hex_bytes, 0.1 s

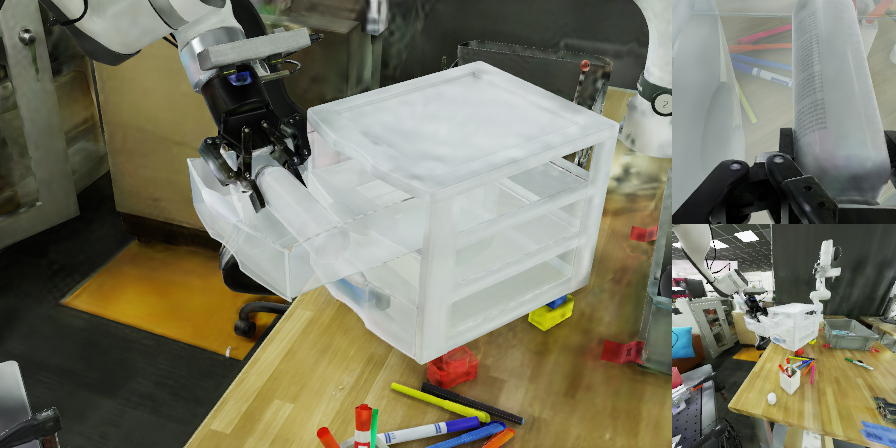R -68 507 867, 41 66 -63, -83 -1 -55, 51. Camera 760, 0 53 85, 100 0 0

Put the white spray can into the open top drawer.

800800800800800800E11
